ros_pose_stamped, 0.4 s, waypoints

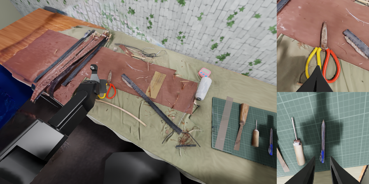R 314 -645 87, 0 0 -100, -50 -86 0, 27. L 598 228 98, 66 -1 -75, -2 -100 0, 0. Base. Camera 216 25 665, 50 0 -86, -2 -100 0
right_pose: {position: {x: 0.3142, y: -0.6450, z: 0.0871}, orientation: {x: 0.966, y: -0.260, z: 0.001, w: 0.000}}
right_gripper: {position: 0.0272}
left_pose: {position: {x: 0.5984, y: 0.2281, z: 0.0975}, orientation: {x: 0.935, y: -0.010, z: 0.354, w: 0.003}}
left_gripper: {position: 0.0000}
base: {forward: 0.0000, left: 0.0000, turn_left: 0.000}

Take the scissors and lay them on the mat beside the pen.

right_pose: {position: {x: 0.3145, y: -0.6450, z: 0.0871}, orientation: {x: 0.966, y: -0.259, z: 0.001, w: -0.001}}
right_gripper: {position: 0.0276}
left_pose: {position: {x: 0.5976, y: 0.2367, z: 0.0654}, orientation: {x: 0.936, y: -0.028, z: 0.350, w: -0.003}}
left_gripper: {position: 0.0502}
base: {forward: 0.0000, left: 0.0000, turn_left: -0.001}
